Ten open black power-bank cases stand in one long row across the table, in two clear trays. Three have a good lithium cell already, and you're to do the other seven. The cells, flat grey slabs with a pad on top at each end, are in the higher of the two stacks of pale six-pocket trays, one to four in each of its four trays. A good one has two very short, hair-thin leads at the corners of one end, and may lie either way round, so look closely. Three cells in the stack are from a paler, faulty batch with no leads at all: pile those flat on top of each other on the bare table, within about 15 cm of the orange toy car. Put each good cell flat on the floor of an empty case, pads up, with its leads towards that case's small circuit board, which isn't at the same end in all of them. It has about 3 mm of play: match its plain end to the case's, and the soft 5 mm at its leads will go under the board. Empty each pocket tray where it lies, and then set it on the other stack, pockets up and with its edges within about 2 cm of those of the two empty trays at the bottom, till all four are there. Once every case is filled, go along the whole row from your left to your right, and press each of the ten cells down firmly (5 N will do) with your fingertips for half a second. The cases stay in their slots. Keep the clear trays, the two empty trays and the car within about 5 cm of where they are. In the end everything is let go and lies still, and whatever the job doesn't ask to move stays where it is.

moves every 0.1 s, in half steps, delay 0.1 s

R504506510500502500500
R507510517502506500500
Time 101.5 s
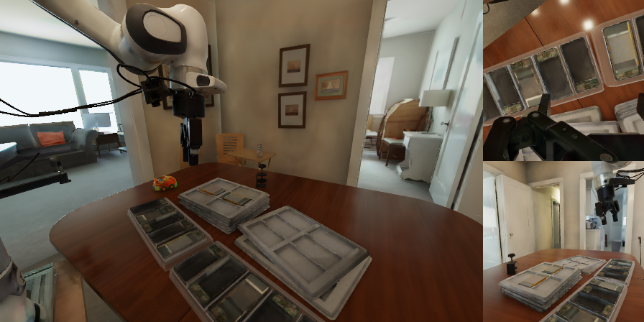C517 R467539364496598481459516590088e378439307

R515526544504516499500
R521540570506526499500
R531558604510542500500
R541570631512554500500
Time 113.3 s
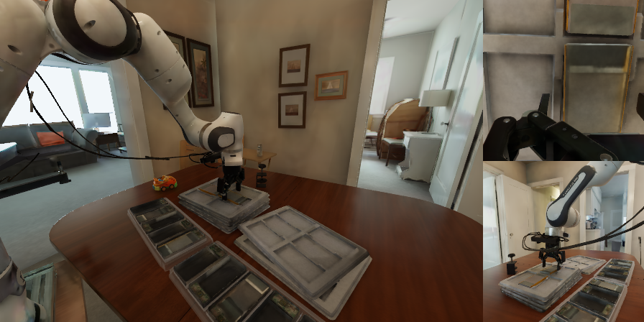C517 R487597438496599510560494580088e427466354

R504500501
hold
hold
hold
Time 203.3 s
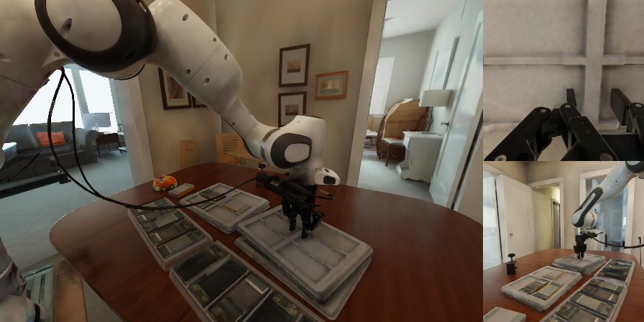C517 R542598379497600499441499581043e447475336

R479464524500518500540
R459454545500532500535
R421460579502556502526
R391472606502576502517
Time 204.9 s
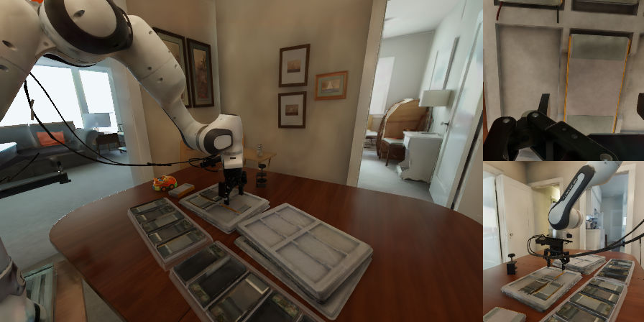C517 R490599431501600506561494579089e421465358

R513534508499508496500
R515520508499506496500
R514510512501506496500
R514504514501504496500
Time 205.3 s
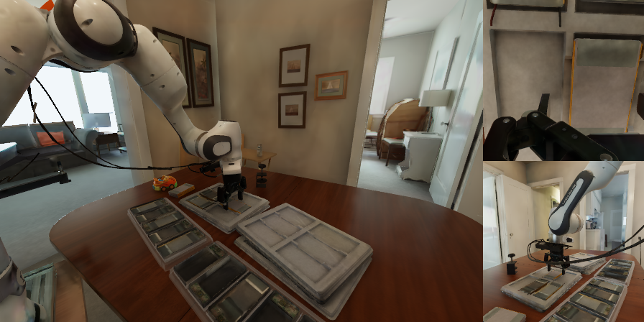C517 R490604430501600506563495578089e422468360

R514504514
R512506512
R510506513
R508506511
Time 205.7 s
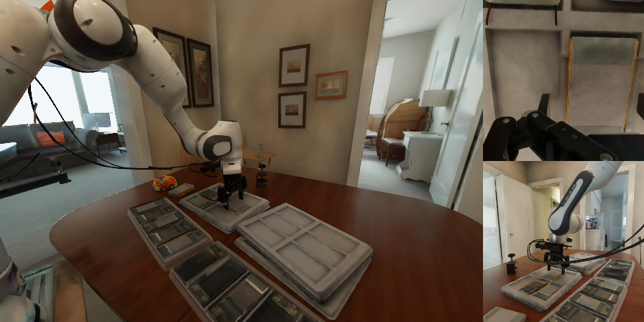C517 R490604431502600506563494577089e422468360

R506506509
R505504505
R504502501
hold
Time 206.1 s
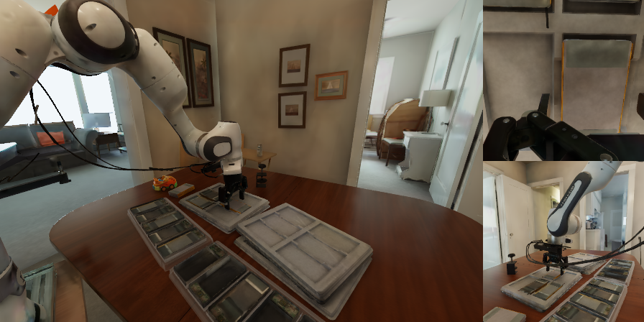C517 R491605432503600506564493577089e422469361

hold
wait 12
R496500499498502500500
R494502501496506501500
R494502501496506501500
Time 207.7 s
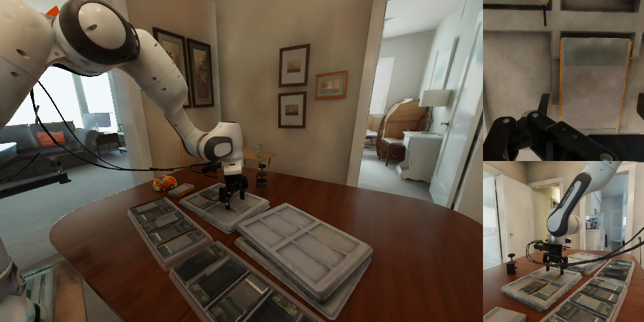C517 R492605432503600506564493576089e422469362

R496502501
hold
R502500498498500500500
hold
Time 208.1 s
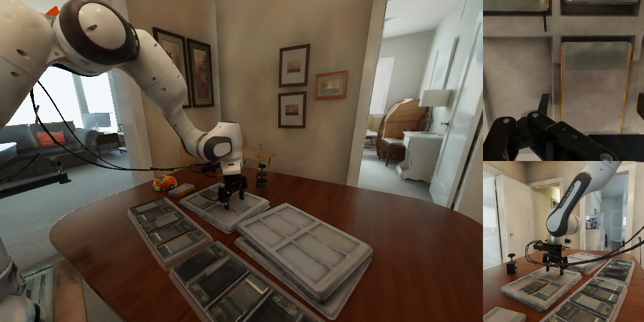C517 R491605433503600506566494575089e422469362

R504498499
R504498499498498500460
R502500500500498500460
R502500500500498500460
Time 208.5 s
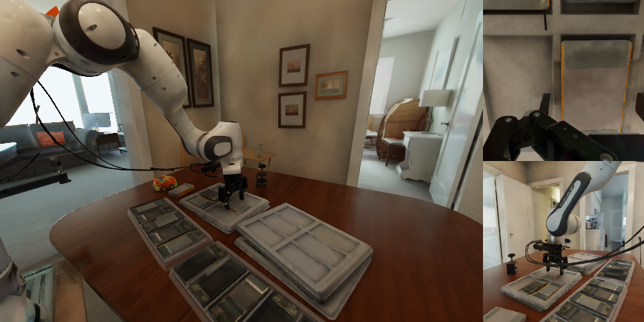C517 R491605432503600505566494575081e422469362

R502502500500498498469
R502502500500498498478
R502502500500498498484
R502502500500498500484
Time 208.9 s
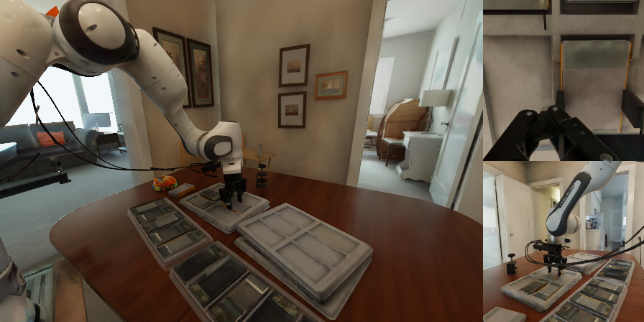C517 R491604433503600505566494575061e422469362

R502502500500498500484
hold
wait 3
R502490500
R502478500
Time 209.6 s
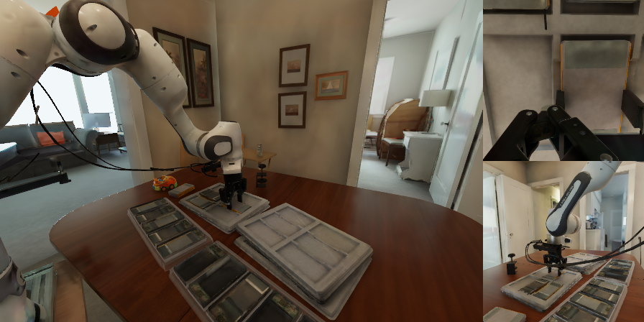C517 R491604433503600505565494576061e422469362

R500458500
R500440500
R477432510500488500490
R457432521500478500490
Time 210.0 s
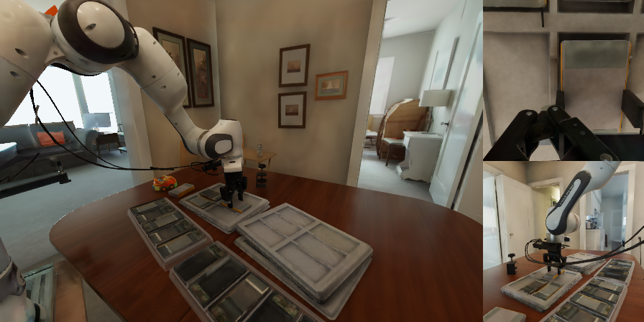C517 R492602433503600505564494577061e421469361

R417442541500454502490
R386452559500436502490
R363464566501416504490
R355470568498404502490
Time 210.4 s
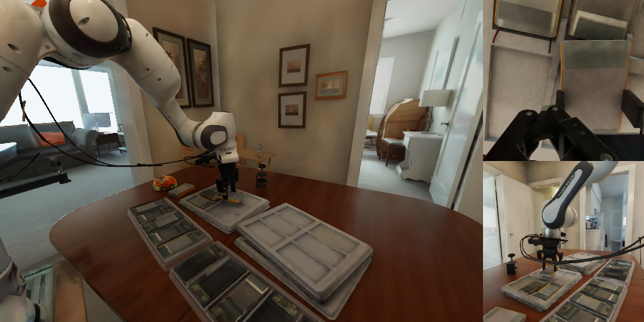C517 R483596441503600506543494590061e418466361

R360472563498398502490
R368472559498394502490
R374472559500392502490
R378472562500392500490
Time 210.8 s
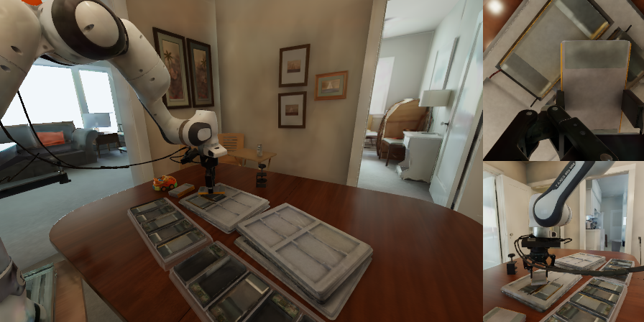C517 R462595453499600505491495599061e415465362

R377472568500392500490
R376474574498392500490
R379480578498402500490
R381488582500410500490
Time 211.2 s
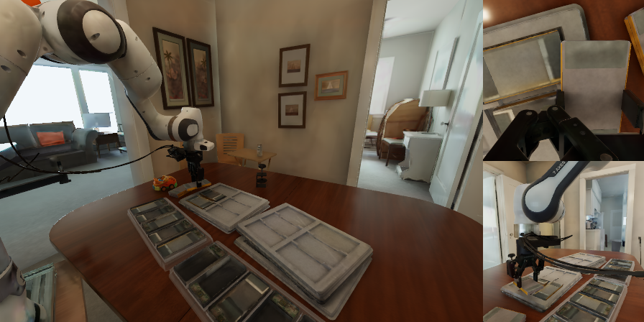C517 R442592463496600503439495579061e412465364

R395504575500432500490
R406514570500450502490
R430526556500470502490
R450534544500484502490
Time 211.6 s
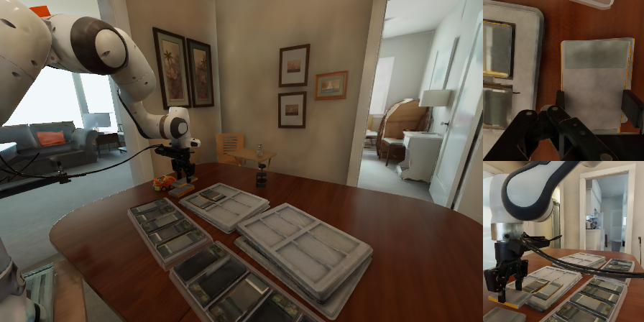C517 R425593474496600502415495553061e410469369

R474534528500492500490
R489528520
R497522517
R499516516
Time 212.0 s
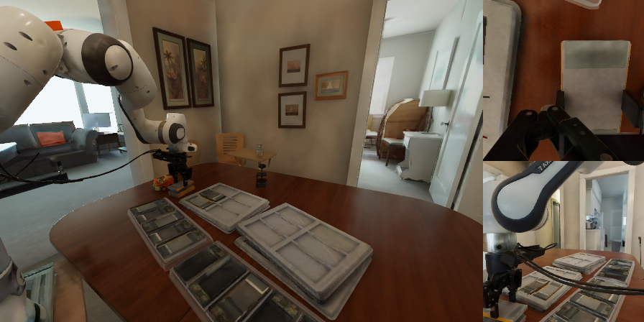C517 R421599476495600500412496548061e409474373

R499512516
R496512515
R496506515
R496500515
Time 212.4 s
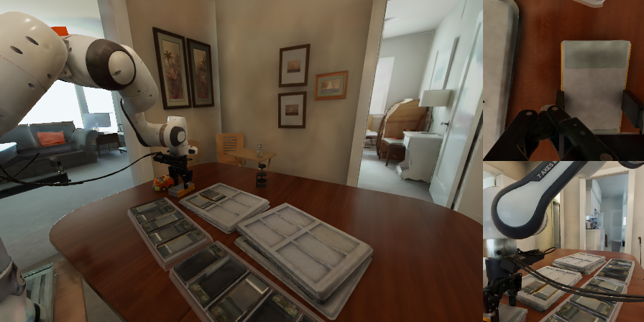C517 R421602476495600499412496548062e410476374

R496496515
R496496515
R496496515
R498496512
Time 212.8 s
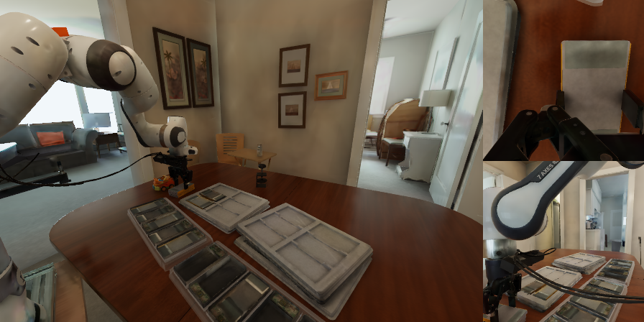C517 R421603477495600500412496548061e410476374

R499496508
R499496504
hold
hold
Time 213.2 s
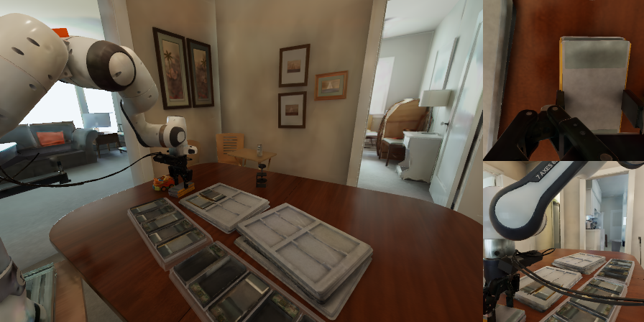C517 R420602478496600501412495548061e409476374

hold
hold
R500500498498502500514
R500500498498502502511
R500500498498502502511
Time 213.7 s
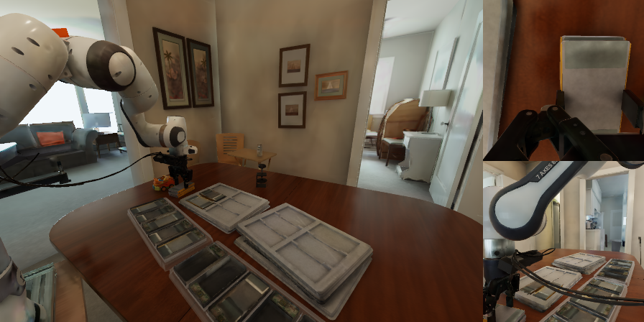C517 R421602478496600502412495548068e409476374

hold
R497502494
R497502494
R497502494
R497502496
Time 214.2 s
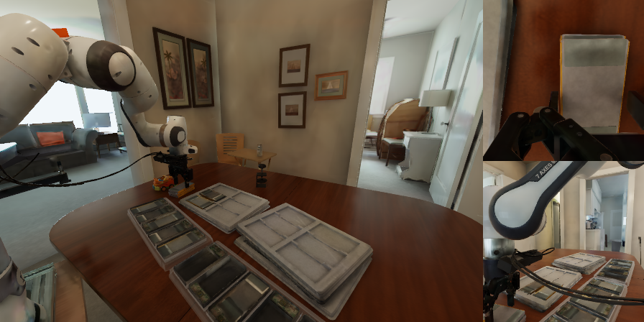C517 R421602479496600501412496548072e409476374

hold
hold
hold
R504490497500508500516
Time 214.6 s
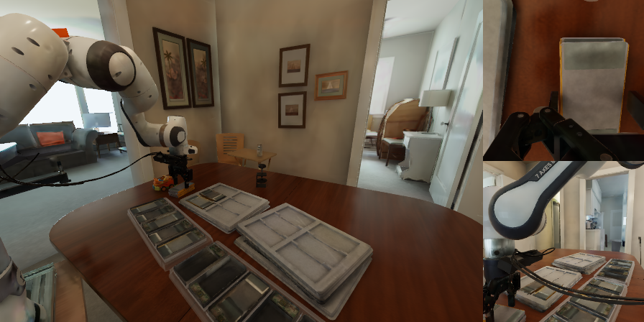C517 R421602478495600501413495549072e409476374

R505482495500516500516
R522472474500542498514
R539464453497566496505
R552462433497588494500
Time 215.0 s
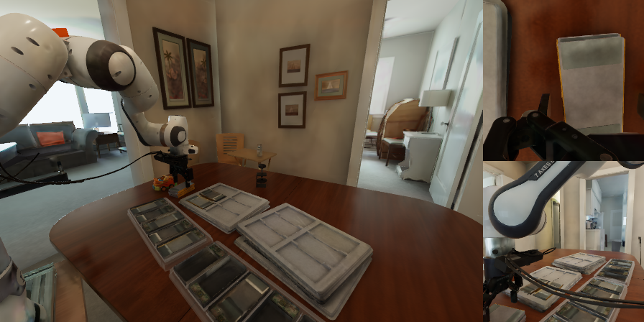C517 R422601478494600501420495559088e409476374

R556464418495600493500
R551470413495608493500
R545476414495612493500
R543482414495614495500
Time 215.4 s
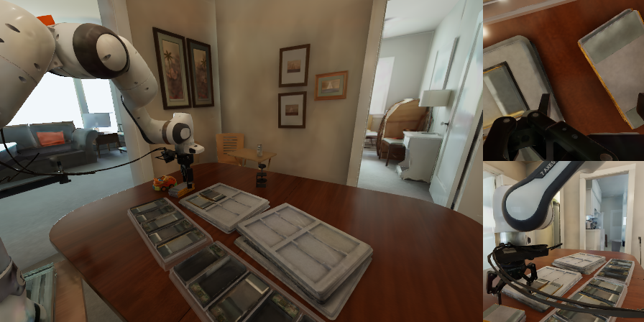C517 R432598469496600499460499591088e408471371

R543484416495614495500
R545488416497616496500
R549490415497616496500
R551496411498608498500
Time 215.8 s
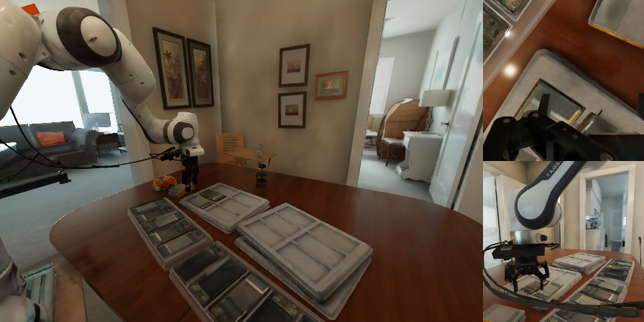C517 R440598459497600497518504598088e406467368

R553500411498600498500
R548512418500568498500
R541520425502538498500
R522522446504518497500
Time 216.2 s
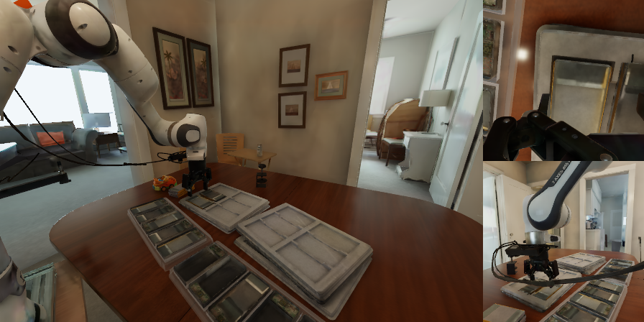C517 R450600447495600496560507580088e407465366

R508520462504508497500
R499510478504504499500
R496502486
R498498490
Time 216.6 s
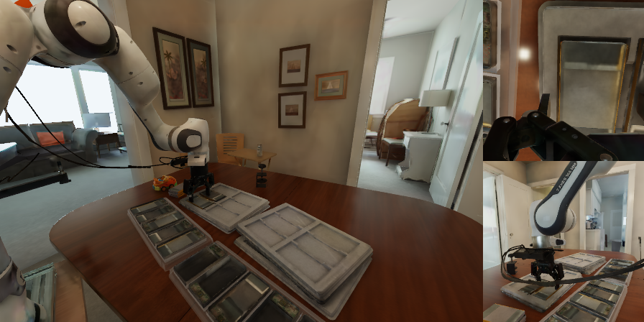C517 R452603443495600495563507577088e408464365

R499498492
R499498492
R498496490
R497494492
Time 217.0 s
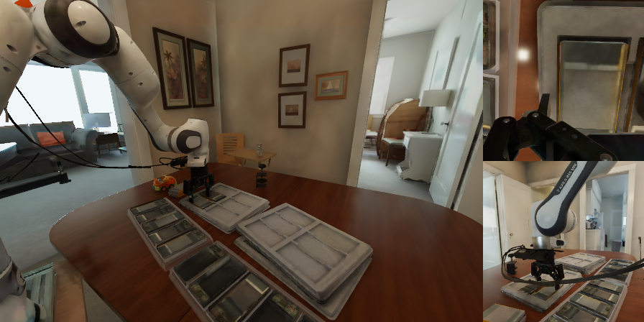C517 R452604442496600497564505577088e408464365

R497492494
R495492497
R496494499
hold
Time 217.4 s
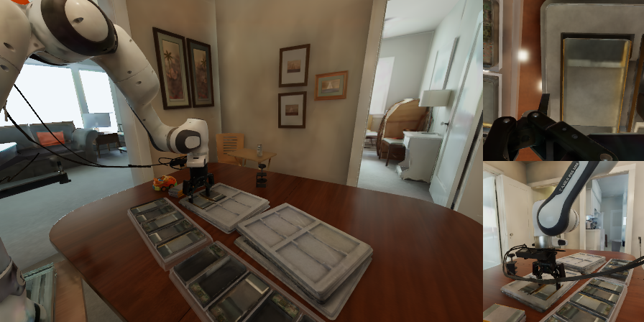C517 R452603442495600497564505577088e408463364

hold
hold
R502504502
R502502502
R502502502
R502502502
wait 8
R500504502500500500483
